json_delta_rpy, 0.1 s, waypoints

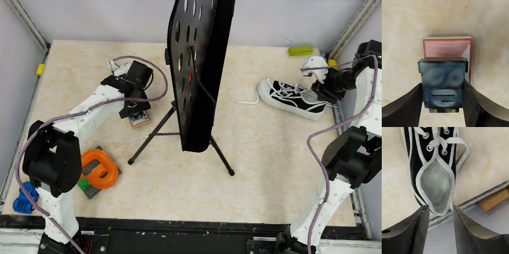R 488 -456 126, 37 31 -87, 89 -38 25, 30. L 437 171 62, 44 23 -87, 43 -90 -2, 47. Camera -7 -29 884, 42 0 -91, 3 -100 1

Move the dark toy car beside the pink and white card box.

{"right": {"position": {"x": 1.5, "y": 0.3, "z": -0.8}, "rotation": {"roll": -0.3, "pitch": -0.1, "yaw": -0.5}, "grip": 0.37}, "left": {"position": {"x": 3.9, "y": 1.1, "z": 2.7}, "rotation": {"roll": 0.2, "pitch": -1.0, "yaw": -0.1}, "grip": 0.04}}
